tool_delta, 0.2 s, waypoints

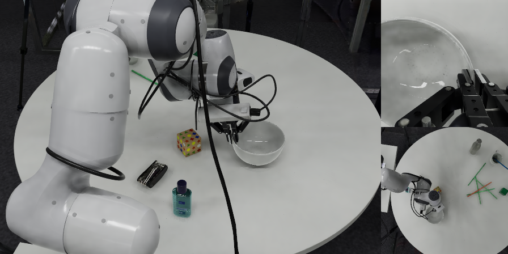R 125 846 960, 22 97 -4, -96 22 19, 8. Camera 910, 0 64 77, 100 0 0

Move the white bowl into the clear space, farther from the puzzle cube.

R502501500500501501492
